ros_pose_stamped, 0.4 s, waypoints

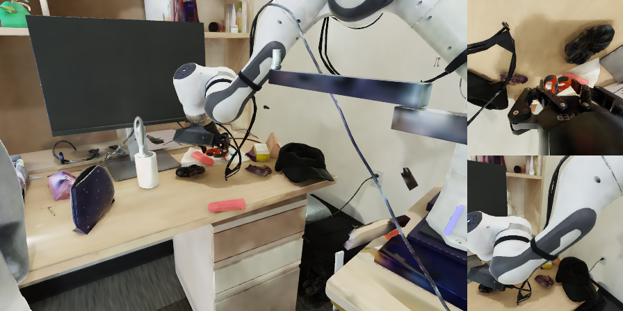R 700 173 76, 22 -44 -87, 89 46 -1, 72. Camera -75 752 446, 70 -61 -37, -65 -76 0
pose: {position: {x: 0.7003, y: 0.1725, z: 0.0762}, orientation: {x: 0.504, y: 0.826, z: -0.134, w: 0.214}}
gripper: {position: 0.0720}

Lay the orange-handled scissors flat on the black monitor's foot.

pose: {position: {x: 0.7046, y: 0.1701, z: 0.0860}, orientation: {x: 0.330, y: 0.911, z: -0.086, w: 0.233}}
gripper: {position: 0.0324}
